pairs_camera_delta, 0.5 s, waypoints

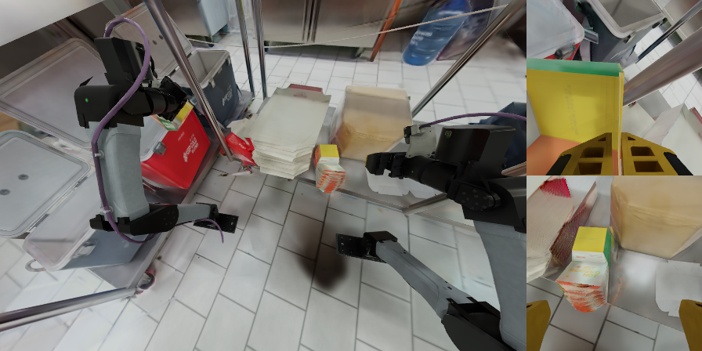R 379 -52 445, 7 -36 93, 100 -3 -9, 92. L -266 -245 471, -4 -49 87, 72 -62 -31, 2. Camera 716, -10 -47 -88

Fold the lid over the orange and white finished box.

R: position x=+0 y=+0 z=-2 rotation rx=+0.3 ry=-0.1 rz=+0.0 grip=+1 | L: position x=-73 y=-9 z=+37 rotation rx=-15.2 ry=-22.9 rz=-13.6 grip=-1
